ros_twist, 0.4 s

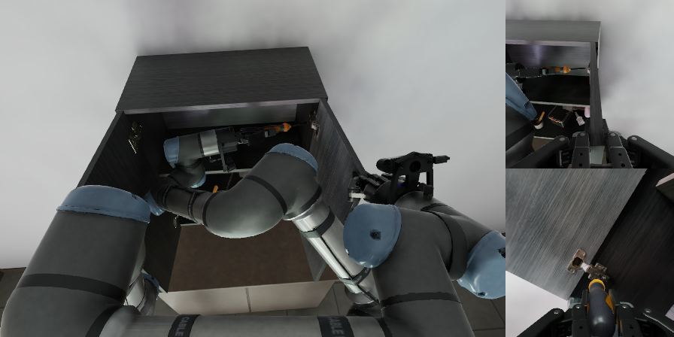R 573 -134 575, 16 -99 3, 85 13 -52, 31. L 308 -305 670, 85 8 -53, 9 -100 0, 17. Camera -44 -53 1156, 63 -2 -78, -6 -100 -3

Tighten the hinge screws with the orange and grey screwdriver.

right_twist: {linear: {x: 0.031, y: -0.030, z: 0.000}, angular: {x: -0.24, y: 1.80, z: -0.14}}
right_gripper: {position: 0.013}
left_twist: {linear: {x: 0.000, y: 0.000, z: 0.000}, angular: {x: 0.00, y: 0.00, z: 0.00}}
left_gripper: {position: 0.004}
